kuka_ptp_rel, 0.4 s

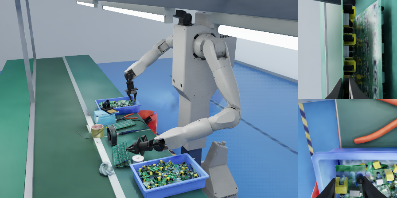R joints 31 -75 2 107 9 -19 67, 315 -477 127, -13 9 -99, 99 -8 -14, 33. L joints -3 37 -28 -85 -54 -15 -3, 551 194 60, 76 -57 -33, -35 7 -93, 8. Camera 960 1699 960, -32 -88 -34, -94 34 0

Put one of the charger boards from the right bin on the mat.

R: PTP_REL {A1 -10.55, A2 4.11, A3 8.66, A4 3.53, A5 5.99, A6 -4.94, A7 3.78}
R: GRIP(0.0)
L: PTP_REL {A1 0.03, A2 -0.20, A3 -0.16, A4 0.34, A5 -0.76, A6 0.11, A7 -0.43}
L: GRIP(48.2)
